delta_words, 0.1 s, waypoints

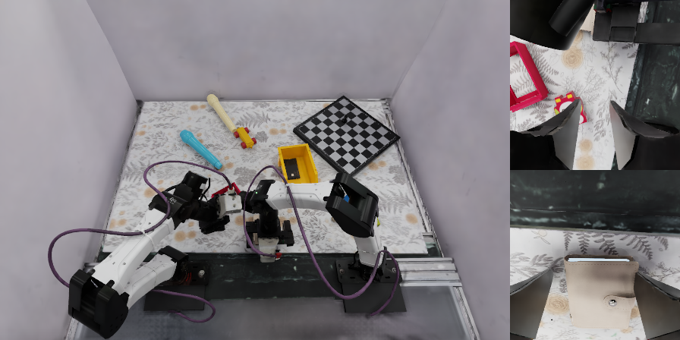R 41 935 306, 4 92 -40, -100 2 -5, 92. L -107 844 329, 65 75 11, 17 -1 -98, 35. Camera 953, 0 85 53, 100 1 0

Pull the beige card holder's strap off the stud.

R left 7 up 38 away 3 tipaway 1 tipleft 1 open 1 L left 1 tipaway 0 close 1
